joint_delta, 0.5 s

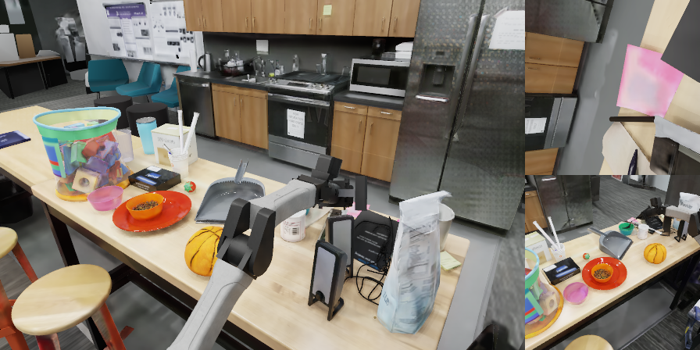R joints -9 145 137 -22 -1 74, 690 -59 91, 86 -10 -50, -51 -19 -84, 1. Camera -201 -324 612, 79 44 -44, 47 -88 -3

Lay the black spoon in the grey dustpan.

R499477519497499500499
